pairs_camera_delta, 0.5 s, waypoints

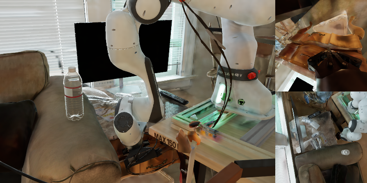R 4 289 1055, 15 54 83, -93 36 -6, 0. Camera 781, 0 -93 -36

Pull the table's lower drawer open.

position x=+1 y=-2 z=+4 rotation rx=+0.8 ry=-0.1 rz=+0.3
